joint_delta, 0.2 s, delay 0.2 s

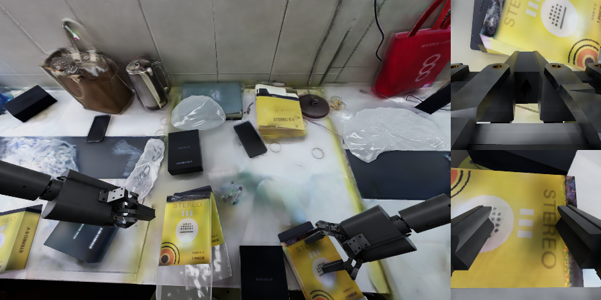R joints -67 35 60 -83 100 96 -106, 280 -338 67, -31 61 -73, 89 45 1, 60. L joints -119 -81 137 -117 -50 100 -3, 357 121 155, -5 -50 -86, -91 -33 25, 0. Camera 288 -99 635, 49 4 -87, 4 -100 -3

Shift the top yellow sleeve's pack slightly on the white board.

R465473523480522440556499
